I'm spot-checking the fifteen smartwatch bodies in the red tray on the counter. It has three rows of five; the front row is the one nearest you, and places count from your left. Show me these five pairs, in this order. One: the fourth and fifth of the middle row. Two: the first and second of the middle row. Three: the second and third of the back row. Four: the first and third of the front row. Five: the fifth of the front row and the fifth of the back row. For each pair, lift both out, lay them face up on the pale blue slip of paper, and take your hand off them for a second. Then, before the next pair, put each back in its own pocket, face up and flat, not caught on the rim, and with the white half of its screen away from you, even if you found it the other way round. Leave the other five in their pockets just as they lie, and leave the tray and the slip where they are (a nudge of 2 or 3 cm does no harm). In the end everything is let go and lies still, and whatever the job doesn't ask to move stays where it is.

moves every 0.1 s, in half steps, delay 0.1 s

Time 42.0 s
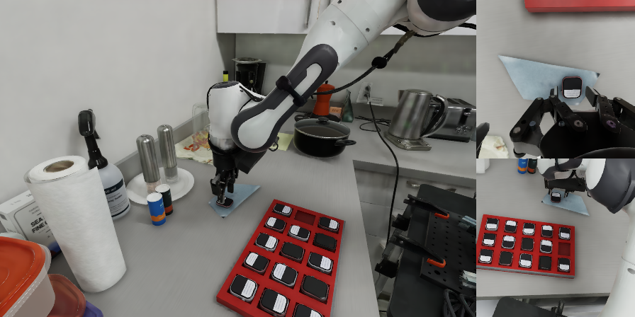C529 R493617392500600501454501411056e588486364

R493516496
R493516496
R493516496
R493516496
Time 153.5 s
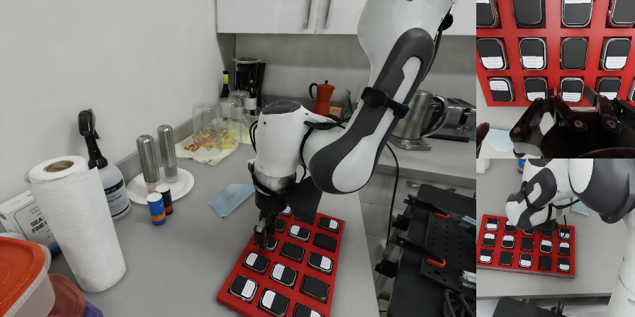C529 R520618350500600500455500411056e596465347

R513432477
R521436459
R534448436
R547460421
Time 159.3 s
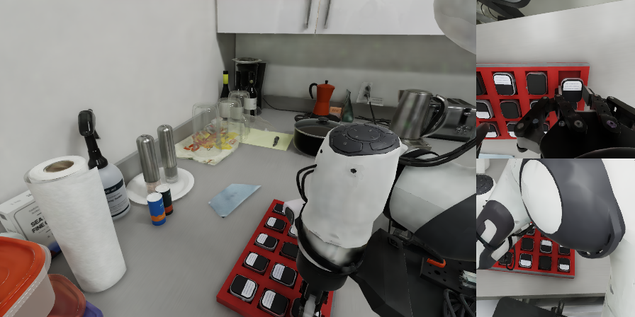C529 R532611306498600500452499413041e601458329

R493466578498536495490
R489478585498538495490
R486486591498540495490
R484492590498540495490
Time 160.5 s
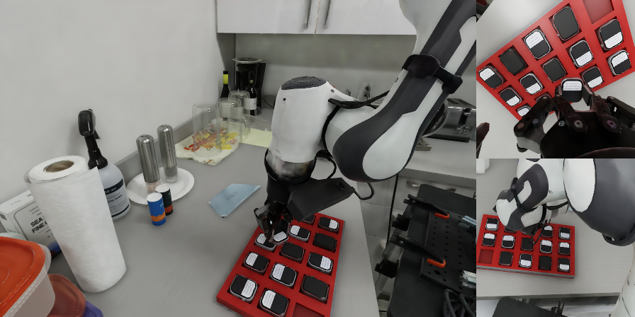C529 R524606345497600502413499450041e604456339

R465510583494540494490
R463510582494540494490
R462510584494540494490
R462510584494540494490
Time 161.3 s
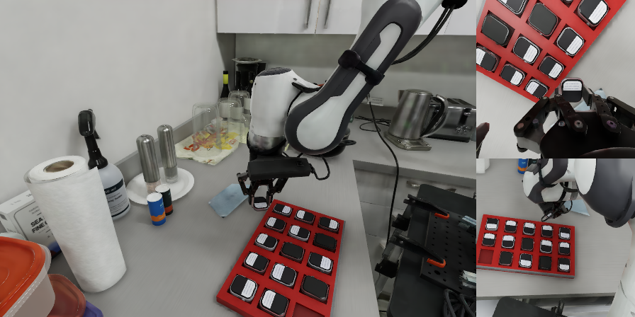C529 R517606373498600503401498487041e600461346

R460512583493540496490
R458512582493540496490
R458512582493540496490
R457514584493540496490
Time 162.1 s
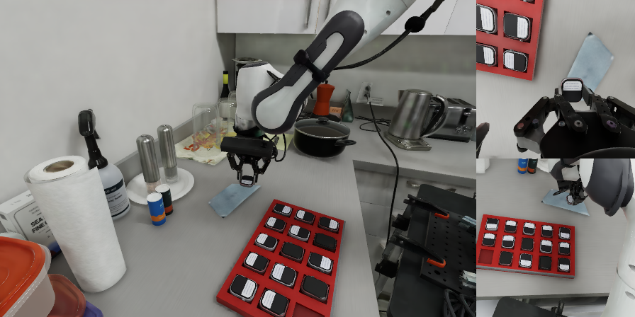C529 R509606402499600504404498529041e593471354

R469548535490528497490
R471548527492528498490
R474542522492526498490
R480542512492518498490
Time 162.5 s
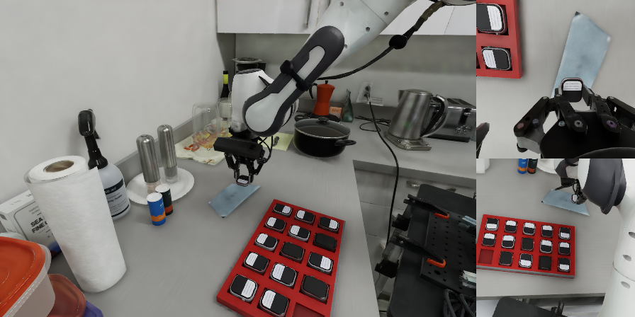C529 R507611407499600504408498539041e590477357

R482538504491510500490
R486534497491506500490
R486528497491504500490
R486526497491504500490
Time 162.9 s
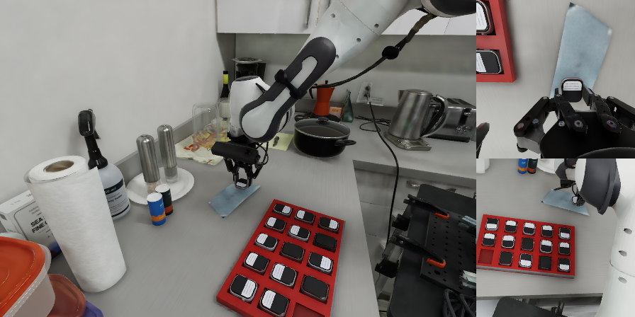C529 R507616408500600503410499544041e588481358

R486526497493504501490
R486526497493504501490
R487526495493504501490
R484524496493502501490
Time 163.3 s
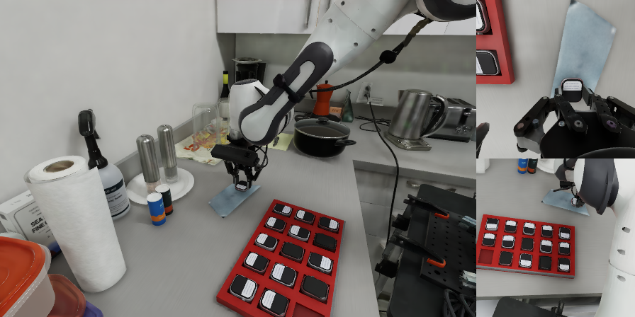C529 R507618409501600503410499544041e587482358

R484520496492502502490
R484516496492502502490
R484512496494502503490
R484510496494502503490
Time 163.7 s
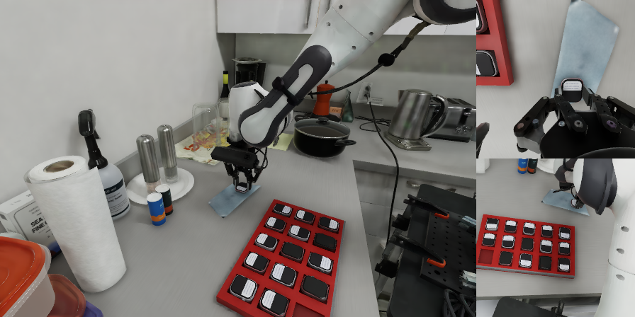C529 R507619409501600503410500544041e587483359

R484510496494502503490
R486510497495502502490
R490510497
R495506497
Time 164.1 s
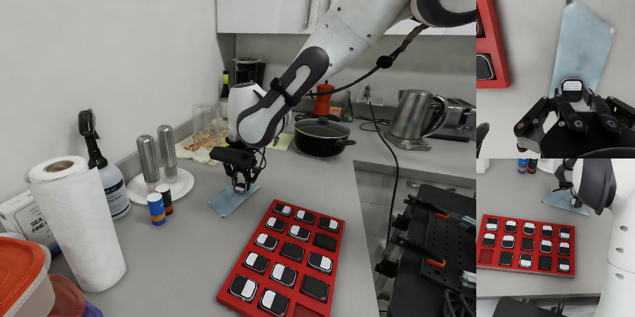C529 R505620409500600502411499546041e586484359

R497502496
R502498497
R502498497
R504498497
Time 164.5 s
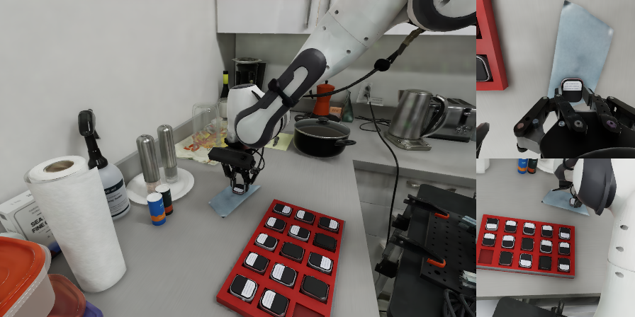C529 R504621408500600500411500545041e586485360

R504498497
R503498499
hold
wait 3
R503498499500500500515
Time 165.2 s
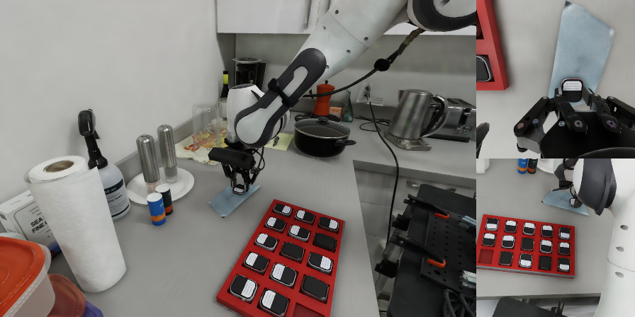C529 R505621408500600500411500545041e586485360

R503498499500500500515
R503498499500500500515
R503498499500500500508
hold
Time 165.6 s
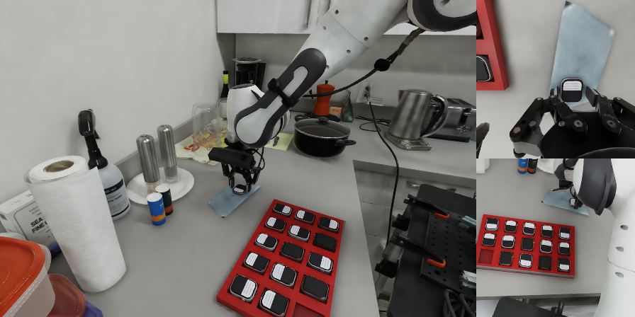C529 R505621408500600500411500545056e586485360

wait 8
R503490499
R503482499
R504462497
R504444497
R514440483500486500500
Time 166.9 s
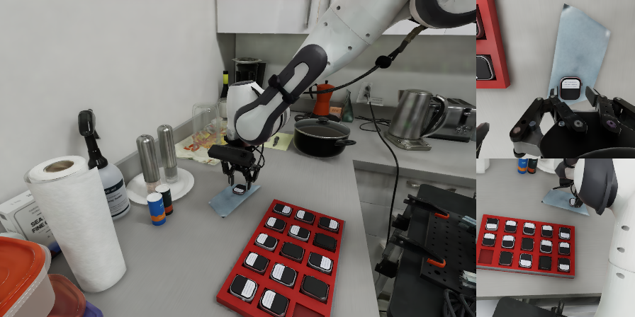C529 R504617408500600500411500545056e587483359

R525440468500472500500
R539452446501462498500
R551460430501456498500
R556474421504452497500
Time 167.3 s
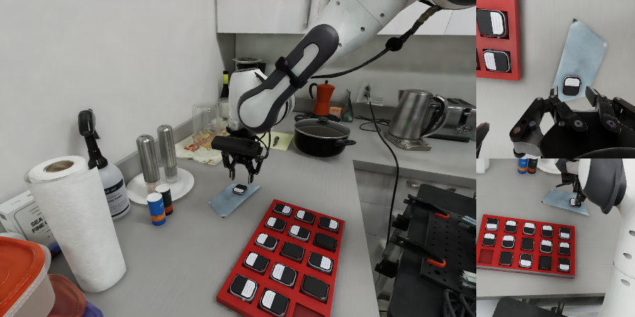C529 R506610404500600498406500534056e590476357

R559486420504452500500
R559494420506452501500
R559498420505452503500
R556496421505452503500
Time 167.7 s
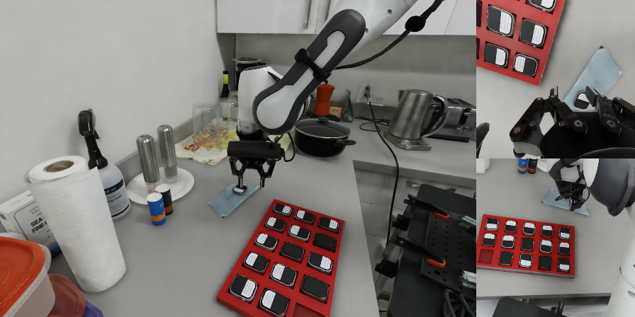C529 R514608392501600497401502511056e596468354

R555494423505452503500
R552494424507452504500
R552494424507452504500
R552494424506452506500
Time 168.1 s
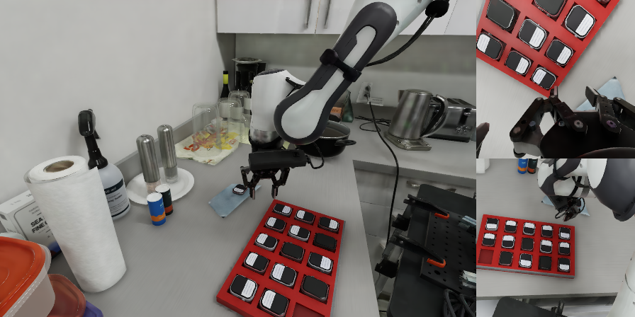C529 R522608379502600497401502487056e600463351

R550494423506452506500
R550492423506450506500
R548492424506450506500
R548492424504452505500
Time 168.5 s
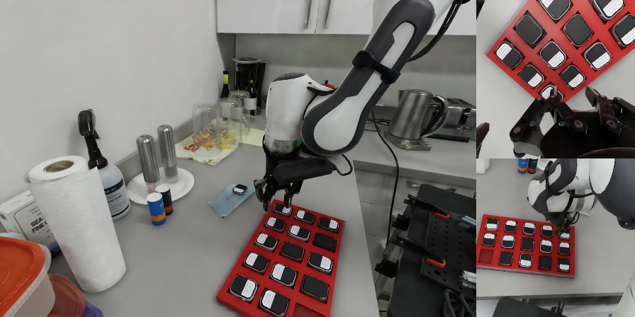C529 R531608366502600498408501460056e605457347

R546492423504452505500
R545492424503452506500
R543492423503452506500
R543492423503452506500
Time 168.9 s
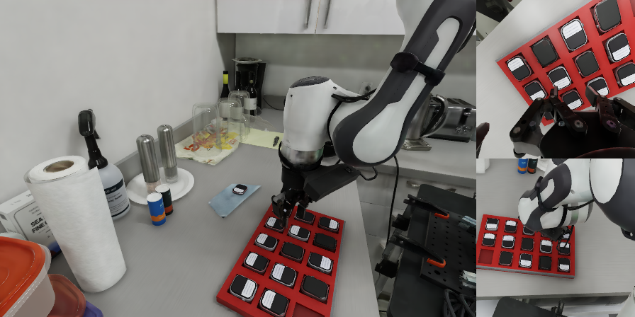C529 R538608355503600498419501442056e608454344

R543492423503452506500
R541498422503452506500
R537504427503454506500
R523504447503466506500
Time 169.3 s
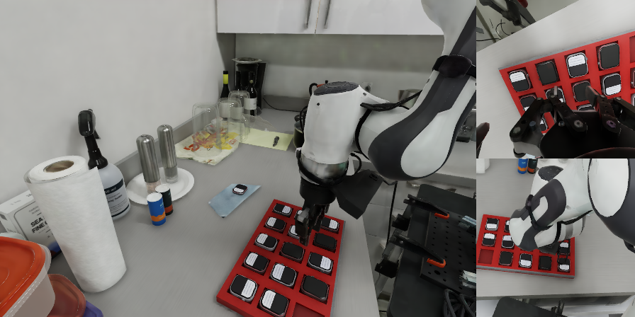C529 R546608343503600499435501424056e611452341

R516510456502466508500
R509514464502466508500
R506516469501470507500
R498522478501480507500
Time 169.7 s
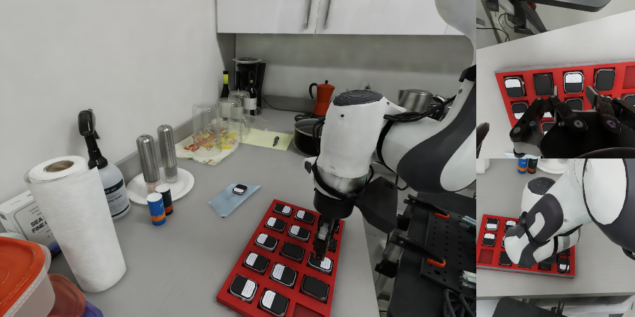C529 R551610336503600500450501413056e612451339

R491526488501488507500
R485530494502494505500
R483528497500496504500
R481528496
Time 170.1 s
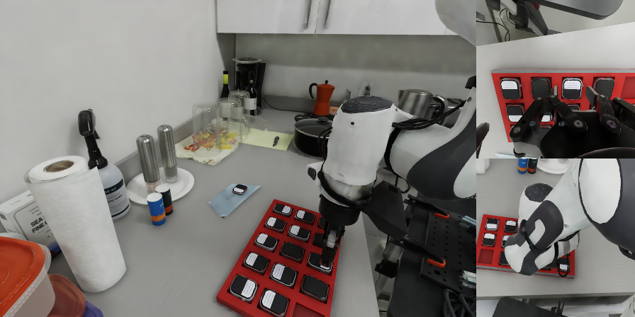C529 R553612335503600500454501411056e611452339

R479528497
R475528500502500505500
R475526500502500505500
R473526499502500505500
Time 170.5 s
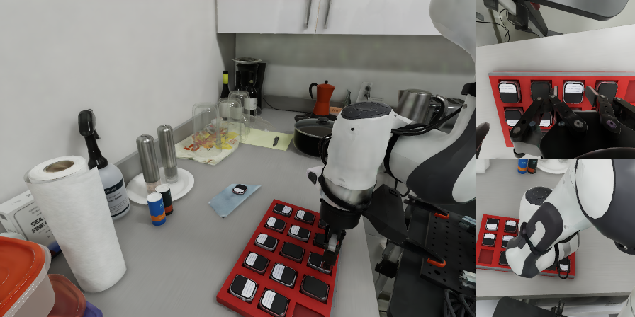C529 R554615335503600500455501411056e608453339

R471522498501500507500
R471518498501502507500
R471514498502502505500
R471512498
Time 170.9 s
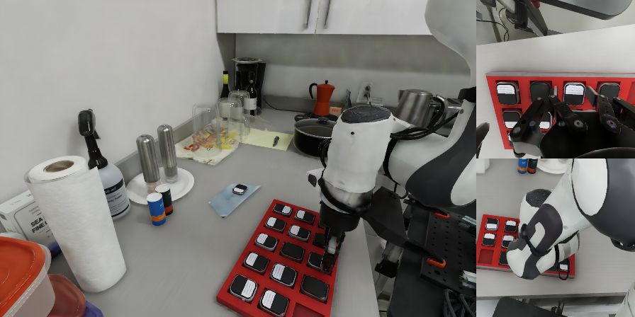C529 R554616335502600499455500410056e607454339

R472512496
R474512497
R479512497
R485510498
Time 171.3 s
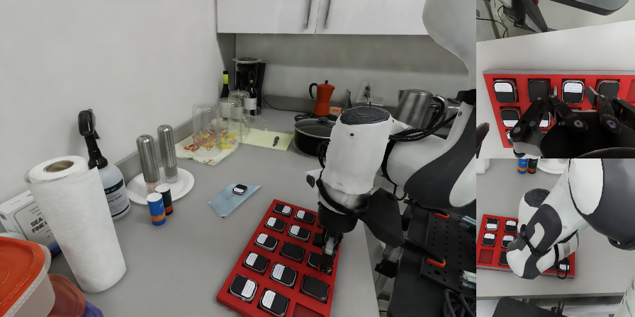C529 R551617334501600500455500411056e606455339

R491506500
R497502501
hold
R502496501
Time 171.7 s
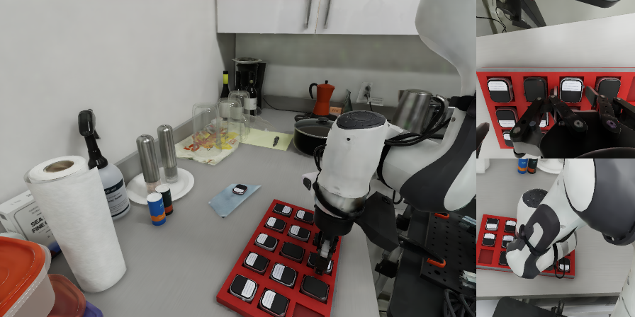C529 R550618334500600500455500411056e604456339

R502496501
R502496501
R503496499
R502496501
R502496501
R503496499
R502496501
R500498500500500500460
R500500500500500500460
R500500500500500500460
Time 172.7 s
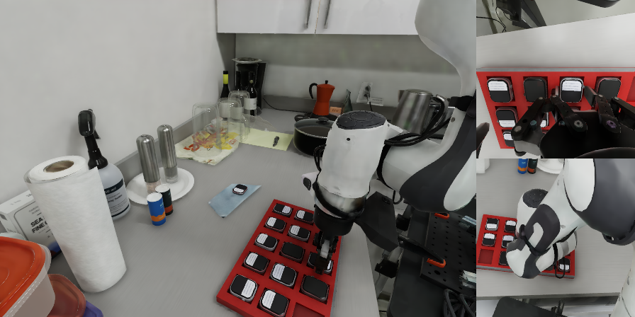C529 R550618334500600500455500411042e604456339

R502502501500500500460
R503502499500500500460
R503502499500500500460
R503492499
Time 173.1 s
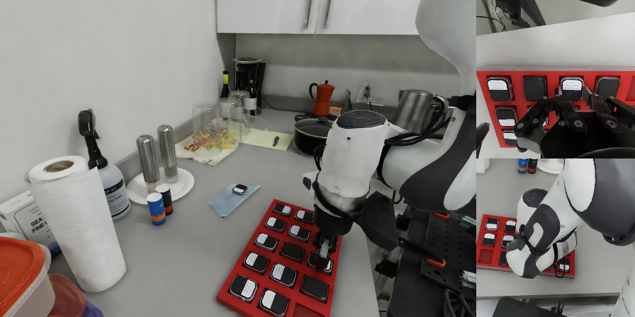C529 R550618334500600500455500411041e605456339

R503482499
R503462499
R504442500
R494438515499484497490
R482440531499470497490
R467452550499458497490
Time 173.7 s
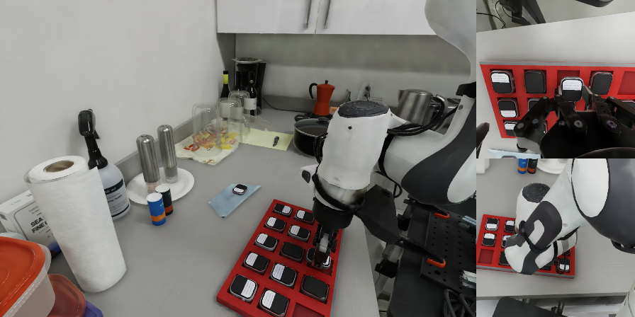C529 R547611335498600500460500408041e609453339

R453466563500454496490
R440480565498452495490
R431492565498450495490
R426500562496448495490
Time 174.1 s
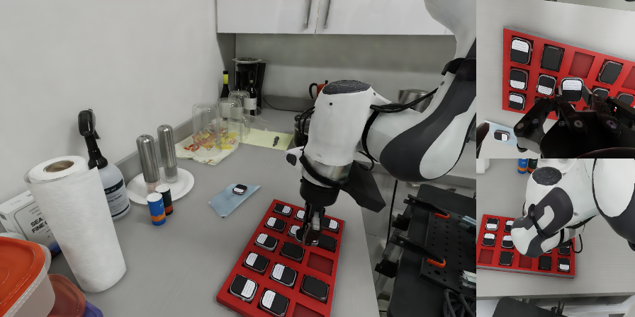C529 R541606344498600502480502402041e612452343

R425510559494448494490
R423514560494448494490
R423514560494448494490
R420514561496446495490
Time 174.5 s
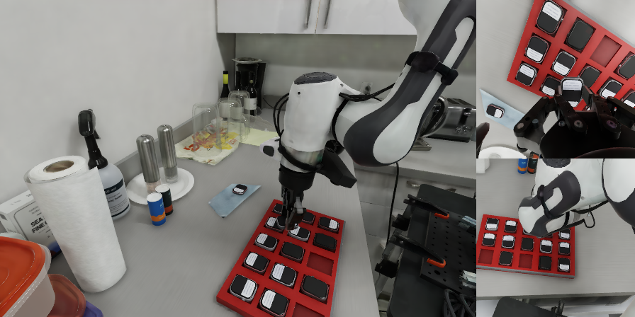C529 R530605356498600502508502400041e608455349

R420512561496446495490
R419512562496446495490
R418512564496446495490
R416512563496446495490
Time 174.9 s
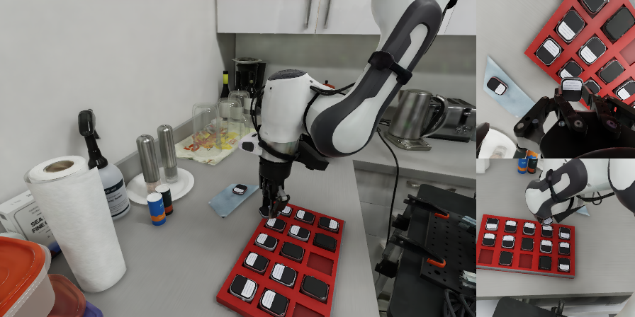C529 R520606366499600502534503406041e605461355

R416512563495446497490
R415512562495448497490
R416510563495448497490
R415512565493448496490
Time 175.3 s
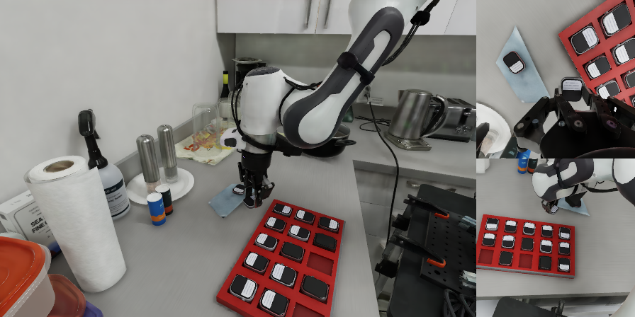C529 R510606376499600503557503418041e601467362

R414512564493446496490
R416526560492446498490
R421538554494450499490
R439538539492462498490
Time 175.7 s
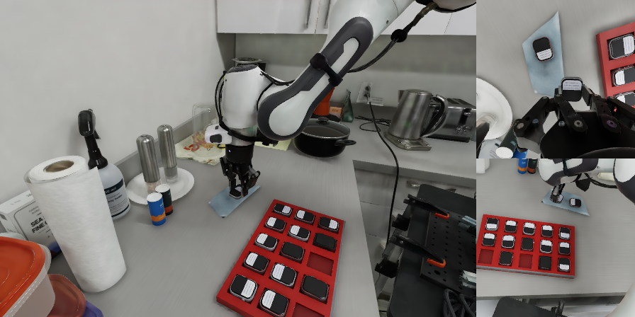C529 R501606385500600503574502433041e597474367

R449544529492464498490
R456542521492464498490
R461538517494466499490
R469536510494476499490
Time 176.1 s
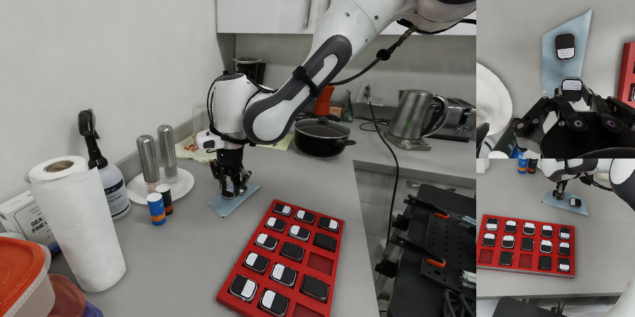C529 R495613391500600503586501449041e593484371

R479532504493486501490
R484528500493492501490
R488520498493494501490
R488518498493496501490
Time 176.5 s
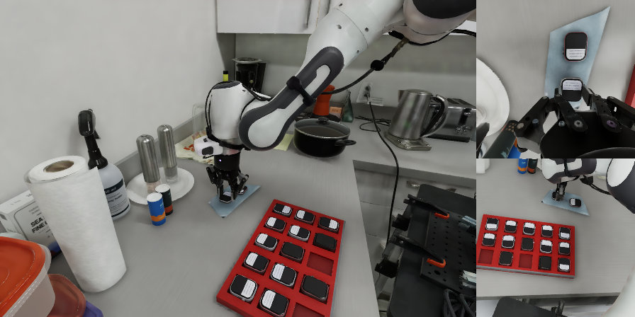C529 R494617391500600503588501453041e592488372

R488518498493496501490
R488520498495496502490
R488520498495496502490
R486518497495498502490
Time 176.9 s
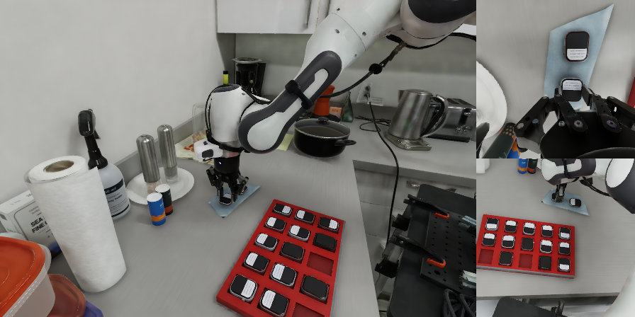C529 R494619391501600502589500454041e591489372

R485514498495498502490
R485510498
R485506498
R485504498
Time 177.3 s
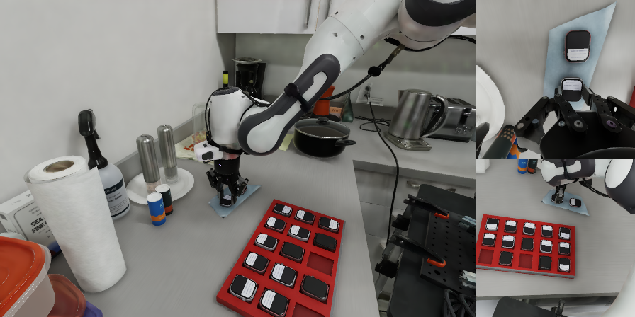C529 R494620392501600502589500454041e591490373

R486504497
R488504498
R489506496
R493504496
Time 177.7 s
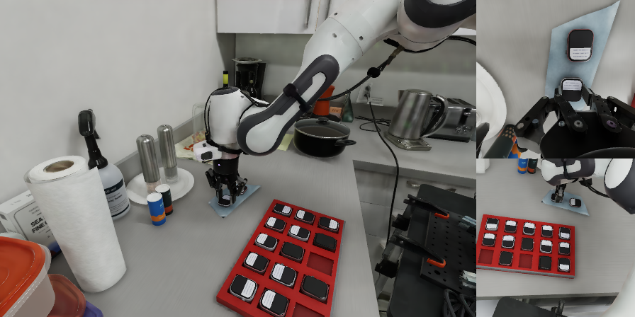C529 R493620392500600502589500454041e591491373

hold
hold
hold
R503498499
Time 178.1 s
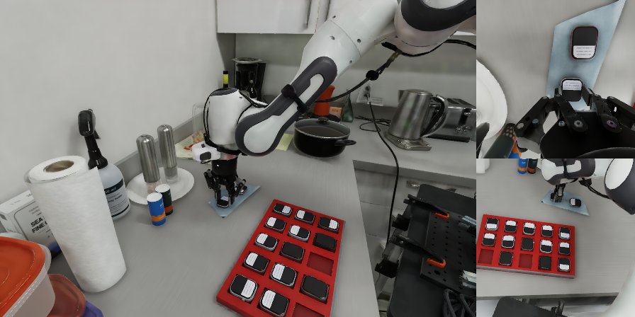C529 R492621391500600500589500455041e590492373

R504498497
R502498497
hold
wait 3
R503500499500500500515
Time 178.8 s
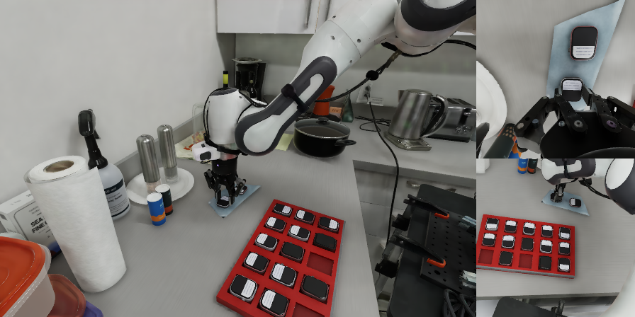C529 R492621391500600500589500455041e591493374

R503500499500500500515
R503500499500500500515
R503500499500500500508
hold
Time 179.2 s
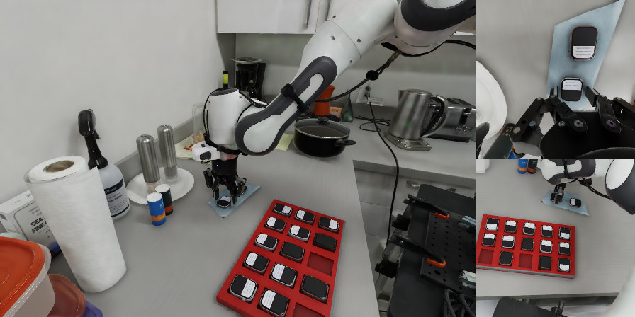C529 R492621391500600500589500455056e591492374

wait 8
R502490501
R502480501
R501458503
R502440501
R504424500
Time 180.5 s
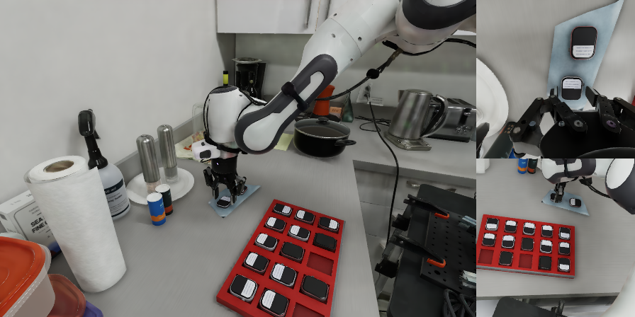C529 R492619391500600500589500455056e591491373

R506414497
R510420494
R512428495
R512452495
